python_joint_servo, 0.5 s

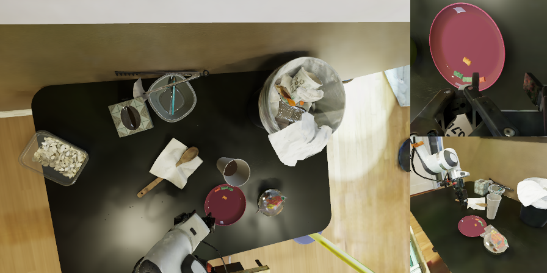R joints 58 21 -45 -144 -26 147 41, 423 -5 114, -4 -49 -87, 7 87 -50, 57. Camera 760 121 840, -6 -20 -98, -5 -98 21
arm.servo_j([1.010, 0.373, -0.787, -2.521, -0.451, 2.574, 0.719])
arm.gripper.move(0.057)

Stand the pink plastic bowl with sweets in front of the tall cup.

arm.servo_j([1.087, 0.124, -0.872, -2.537, -0.594, 2.371, 0.770])
arm.gripper.move(0.088)
